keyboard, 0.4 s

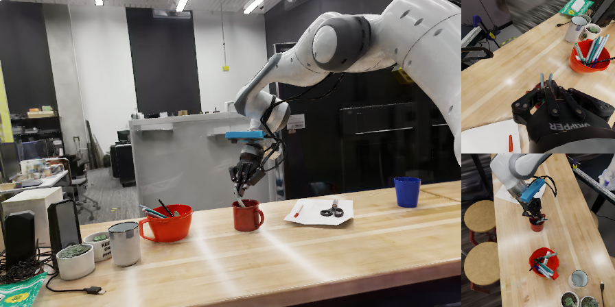R 11 230 895, -38 74 -55, -82 0 57, 8. Camera 354, -1 12 99, 100 7 0

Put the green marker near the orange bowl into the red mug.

> d2 r9 w2 i1 q1 z23
